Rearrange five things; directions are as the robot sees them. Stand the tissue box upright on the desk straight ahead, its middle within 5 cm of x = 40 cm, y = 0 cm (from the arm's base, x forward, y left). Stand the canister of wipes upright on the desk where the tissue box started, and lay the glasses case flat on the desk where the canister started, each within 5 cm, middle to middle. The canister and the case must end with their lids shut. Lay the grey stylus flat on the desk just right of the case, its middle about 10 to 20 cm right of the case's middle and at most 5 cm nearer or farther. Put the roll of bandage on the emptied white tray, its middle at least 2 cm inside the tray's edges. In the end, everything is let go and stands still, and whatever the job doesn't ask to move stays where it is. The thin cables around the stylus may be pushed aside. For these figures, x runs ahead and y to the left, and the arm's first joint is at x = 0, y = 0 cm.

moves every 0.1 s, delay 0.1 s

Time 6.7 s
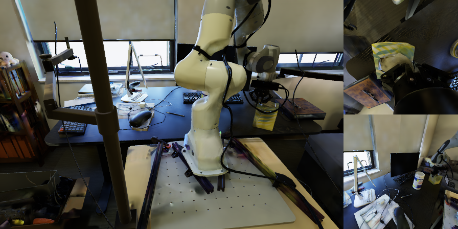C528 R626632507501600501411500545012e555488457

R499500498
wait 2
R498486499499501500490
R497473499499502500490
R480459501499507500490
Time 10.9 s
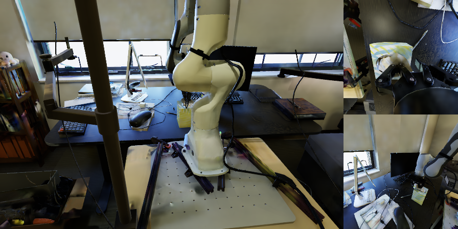C528 R521633520500600500483500599059e528479447

R501498498500500500505
R500498498
R500498498
R500498499
R500498499
R500498499
R500498499
R500498499
R500498498
R500499498
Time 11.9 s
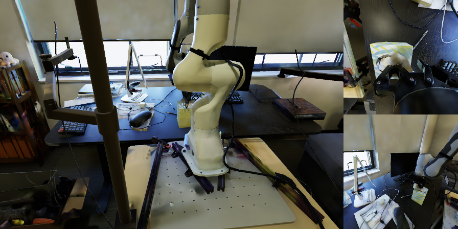C528 R521632520500600500483500599061e528479447

R500499498
R500500498
hold
hold
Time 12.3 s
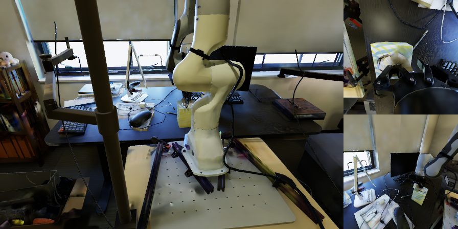C528 R521632520500600500483501599061e528479446

hold
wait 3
R500487500
R500473500
R502456502500504498500
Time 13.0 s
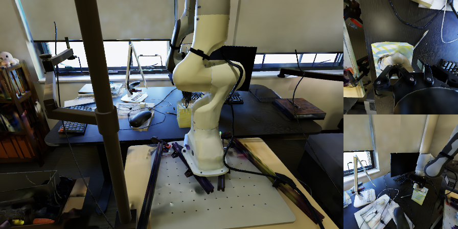C528 R521631520501600499483501599061e528478443

R503443504499508496500
R512442514498518491506
R522446524498526486506
R531456534497531482500
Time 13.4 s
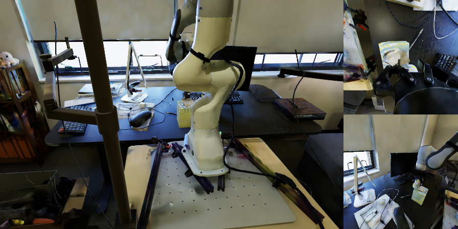C528 R523614521506600497497503600067e529475434

R537466540496534481500
R541475545495535481500
R542481549495535481500
R539488550495533482500
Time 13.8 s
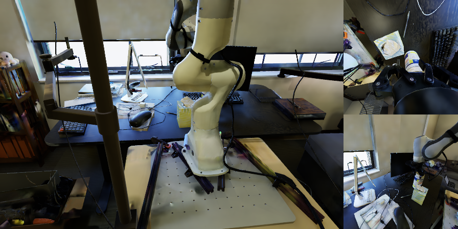C528 R535600530523596487537504593067e529476436

R537493550495530483500
R529500544496524486500
R524503537496518489500
R516507528497511493500
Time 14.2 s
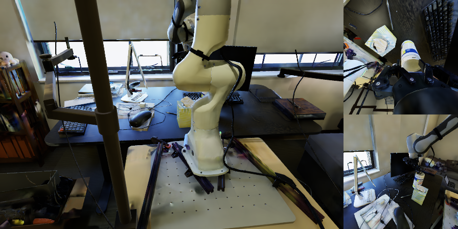C528 R542597538529593478557502582067e529478445

R510508521498506495500
R507508516499503496500
R506507513500501497500
R505507511
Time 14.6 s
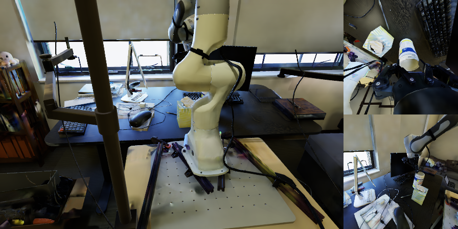C528 R544597540531592475561502580067e530480451

R505507511
R504507510
R502506508
R501504505
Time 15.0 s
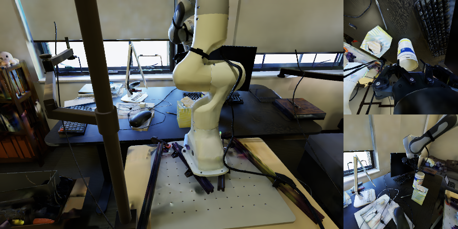C528 R545599542532591475561501580067e530481452

R500501502
hold
R499498499
R499498498
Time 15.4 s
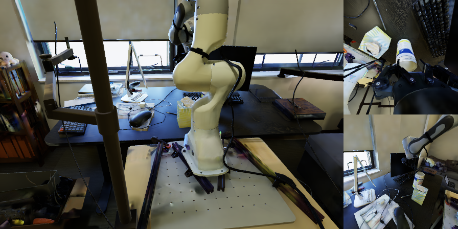C528 R545599543532591475561501579067e530482454

R500498497
R500498497
R500498497
R500498497
R500498497
R500498497
R500499498
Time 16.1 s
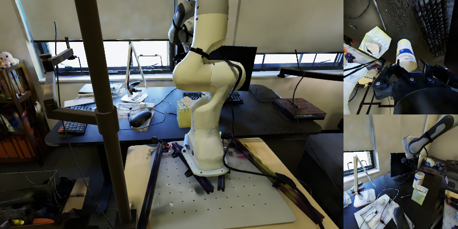C528 R545599543532591475561501579067e530482454

R500500498
R500500498
R500501497
R500501498
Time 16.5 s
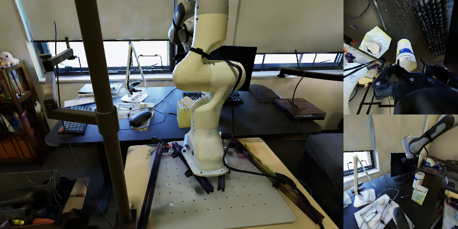C528 R545599543532591475561500579067e530482453

hold
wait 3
R499515502
R498531503
R497551504
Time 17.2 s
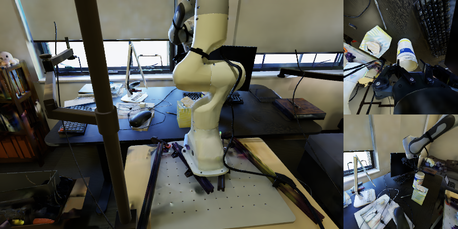C528 R545600542532591475561501580067e530482455

R497568506
R498580507
R499585507
R501580508
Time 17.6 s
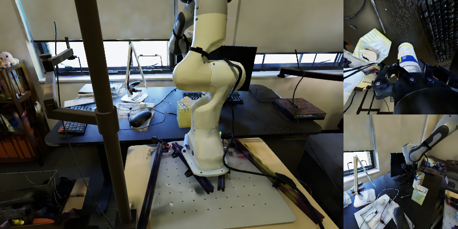C528 R543619541532591475560501580067e530487462

R503574508
R503561509
R503551510
R507537509e490523524
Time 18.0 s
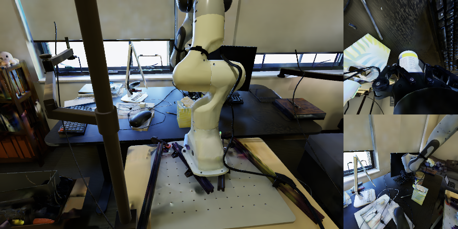C528 R544638540531591474560502580067e530494471

R511527507e489517517
R514517504
R515511500
R519508495500499500500
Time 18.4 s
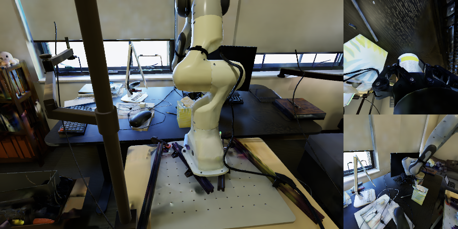C528 R547643540533591474561501579067e529497474

R523507490500496500500
R533505484500493500500
R542503477500491500500
R550501472500490500500
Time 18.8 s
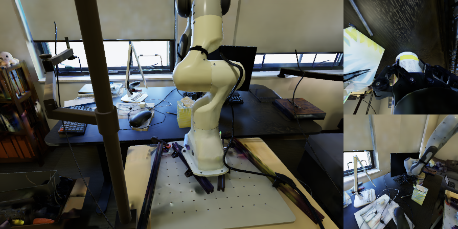C528 R556645536534591476556500583067e531496473

R554500470500490501500
R554499470500490501500
R553498471500489501500e511489487
R552497473500490501500e510491488
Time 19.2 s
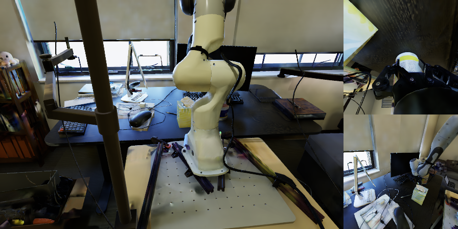C528 R569646528536591479550501587067e535493471

R552497474500490501500
R552497475500490500500
R553497476500491500500
R554497477500492500500
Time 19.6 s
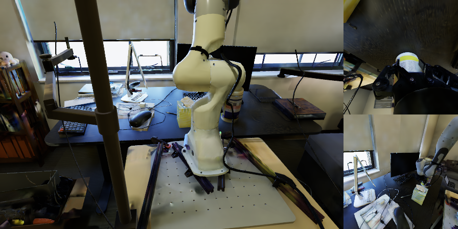C528 R584646521537591482542501591067e539492468

R554497478500492500500
R555497479500493500500
R556497479500493500500
R556498480500495500500
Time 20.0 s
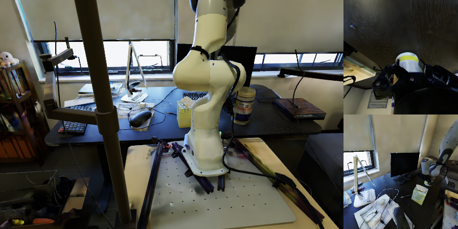C528 R599645514538591484537501593067e544491467

R557498481500495500500
R558500482500496500500
R559501483500496500500
R551502487500497499500
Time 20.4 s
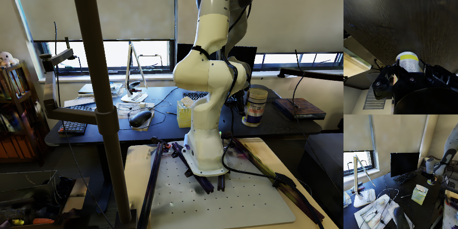C528 R614644507537592486534501594067e550491465

R545503492499497498500
R532504498499497498500
R523505503499497498500
R517505505499497498500
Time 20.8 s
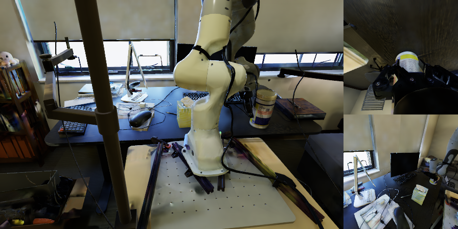C528 R620644504537592486534501594067e553492464

R516504505499498498500
R516504505499498498500
R516504505499498498500
R515503505
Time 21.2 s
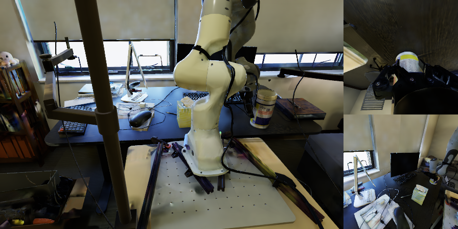C528 R621644504537592486533501594067e554492465

R511503504
R506502503
R501501502
hold
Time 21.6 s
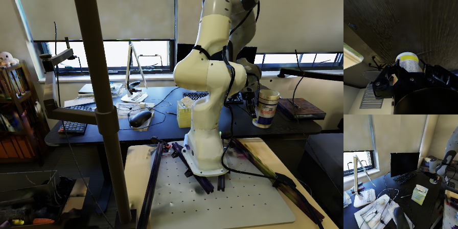C528 R625645505539591486532501595067e554494466

R498498501
R498498500
R498498500
R498498500
R498498500
R498498500
R498498500
R498498499
R498498499
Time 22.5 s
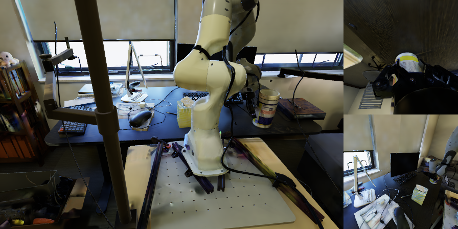C528 R624645506539591486532500595067e553493466

R498498498
R498498498
R498498498
R498498498
R498498498
R486490502
R473483506
R461465507499497501500
R454450506499494503500
R442442501498489505500
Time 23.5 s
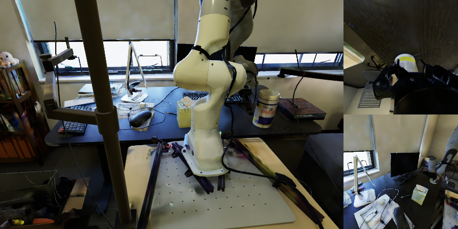C528 R617639510540591488528500596067e550489460

R433439495497484507500
R421448490497482508520
R413457488496481508520
R408469487496481508517
